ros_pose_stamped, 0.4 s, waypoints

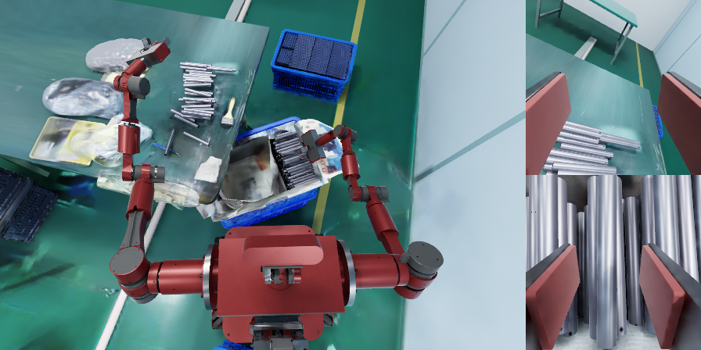R 607 -178 -194, 0 52 -86, 94 28 17, 36. L 894 426 309, 92 -30 -25, -16 -88 44, 50. Camera 1 35 1124, 35 0 -94, -3 -100 -1
right_pose: {position: {x: 0.6074, y: -0.1776, z: -0.1936}, orientation: {x: -0.557, y: -0.786, z: -0.218, w: 0.155}}
right_gripper: {position: 0.0357}
left_pose: {position: {x: 0.8945, y: 0.4259, z: 0.3091}, orientation: {x: 0.789, y: 0.065, z: 0.564, w: 0.235}}
left_gripper: {position: 0.0505}

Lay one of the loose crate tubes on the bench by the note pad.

right_pose: {position: {x: 0.6072, y: -0.1760, z: -0.2230}, orientation: {x: -0.558, y: -0.785, z: -0.218, w: 0.155}}
right_gripper: {position: 0.0227}
left_gripper: {position: 0.0514}
